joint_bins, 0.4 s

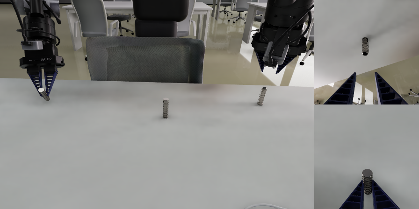R joints 11 -60 13 -111 -41 34 -78, 342 -353 40, 62 16 -77, 25 -97 0, 16. L joints -69 62 -72 -84 87 91 81, 328 317 117, -27 15 -95, -50 -87 0, 36. Camera 901 3 332, -86 -2 -51, -2 100 0

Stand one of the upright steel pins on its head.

85 111 145 133 95 200 133 0 128 128 128 128 128 128 128 90
